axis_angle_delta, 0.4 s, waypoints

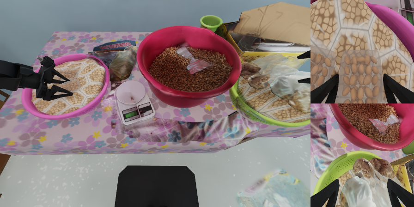R 482 -392 282, 38 56 -74, 92 -16 35, 70. L 531 373 121, 30 -60 -74, -90 -44 -1, 65. Base. Camera 219 24 529, 51 -1 -86, 0 -100 1

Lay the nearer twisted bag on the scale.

right rotation: -0.12 -0.94 0.32 0.1; gripper: 7.1
left position: 0.1 0.0 0.0; rotation: -0.70 -0.14 0.70 0.5; gripper: 5.9
base: 0.0 0.0 0.0
